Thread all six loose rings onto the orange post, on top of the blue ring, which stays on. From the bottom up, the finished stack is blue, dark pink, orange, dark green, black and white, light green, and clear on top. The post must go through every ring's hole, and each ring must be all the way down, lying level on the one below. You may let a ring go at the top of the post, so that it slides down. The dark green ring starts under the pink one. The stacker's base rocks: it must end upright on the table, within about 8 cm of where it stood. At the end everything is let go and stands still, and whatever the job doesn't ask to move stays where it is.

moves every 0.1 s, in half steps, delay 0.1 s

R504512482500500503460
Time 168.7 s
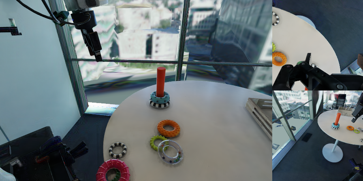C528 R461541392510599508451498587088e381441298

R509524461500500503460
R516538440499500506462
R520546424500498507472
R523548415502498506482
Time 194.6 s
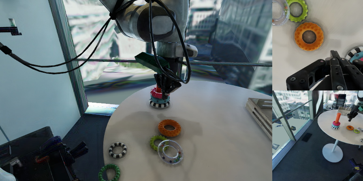C528 R528575376498600503450497587000e435454325

R500528486
R505510494
R507494500
R508488501
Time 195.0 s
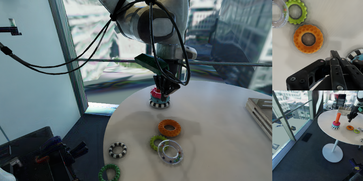C528 R527578375496600502450497587000e436454325

R508488501
R506488501
R504490499
R502492499
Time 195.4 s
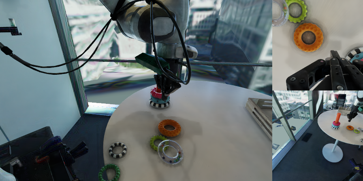C528 R528577375497600502450497587000e436454325

R500494497
R498494497
R498496497
R496498498
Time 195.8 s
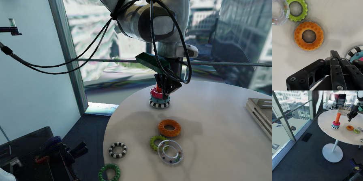C528 R528577375498600502450497587000e435454325

R494500499
R493502497
R495502496
R495502496
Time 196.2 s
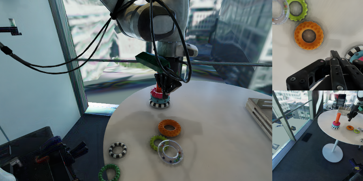C528 R528576375498600502450497587000e435454325

R498500497
hold
hold
hold
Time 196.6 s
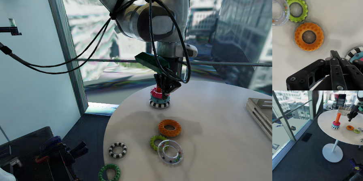C528 R528577375498600502450497587000e435454325

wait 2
R502518489500500500540
R501536477499500498540
R501562467499498498540
R503584463497498500533
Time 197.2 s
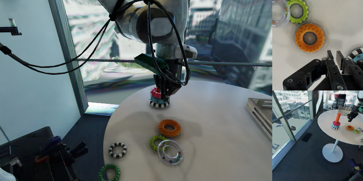C528 R527578373498600502451498587017e435454325

R506592464497496500524
R510570476497496500515
R512546486499496498505
R514546495
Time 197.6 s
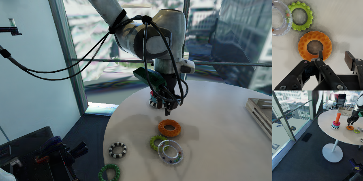C528 R526589369499600501452499588046e438456326

R513558498
R512570499
R512576499
R510562500
